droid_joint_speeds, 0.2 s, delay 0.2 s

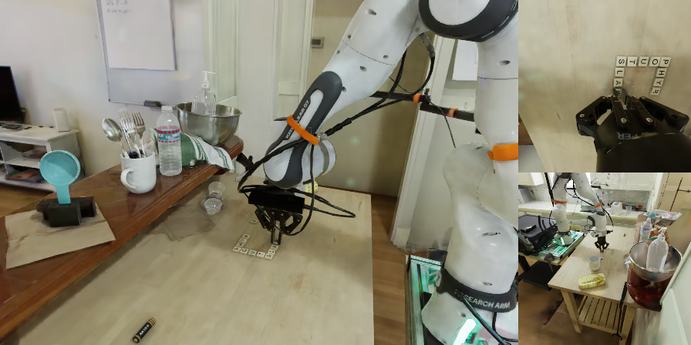R joints 29 13 -37 -146 20 156 58, 445 -84 16, 1 0 -100, 99 10 1, 17. Camera 209 639 517, 36 -86 -37, -92 -40 4

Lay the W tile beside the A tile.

[0.00, 0.01, 0.00, 0.00, 0.00, 0.03, 0.00, 0.90]
